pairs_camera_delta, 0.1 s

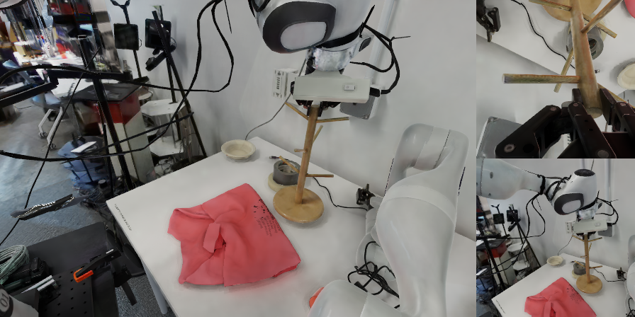R 198 -124 634, 12 46 88, -97 -11 19, 24. Camera 598, 0 -84 -53

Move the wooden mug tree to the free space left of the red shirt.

position x=-43 y=-40 z=-15 rotation rx=-0.7 ry=-0.7 rz=+0.1 grip=-24
